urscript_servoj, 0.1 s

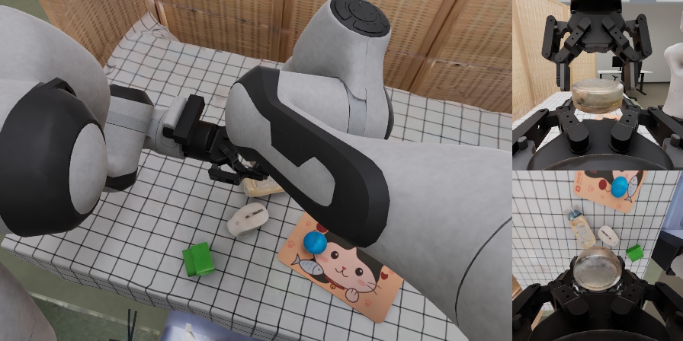R joints 10 2 25 -124 19 133 65, 453 109 263, -2 29 -96, -100 -3 1, 85. L joints -1 18 16 -136 -81 80 110, 453 104 233, 4 -100 0, -100 -4 0, 69. Camera 111 17 860, 44 14 -89, 30 -95 0
servoj([0.1693, 0.0377, 0.4357, -2.1607, 0.3283, 2.3222, 1.1418]) # right
rq_move(1) # right
servoj([-0.0101, 0.3173, 0.2768, -2.3739, -1.4176, 1.4009, 1.9136]) # left
rq_move(47) # left

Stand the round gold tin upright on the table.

servoj([0.1214, -0.0133, 0.3989, -2.2763, 0.8711, 2.3727, 0.6458]) # right
rq_move(0) # right
rq_move(166) # left
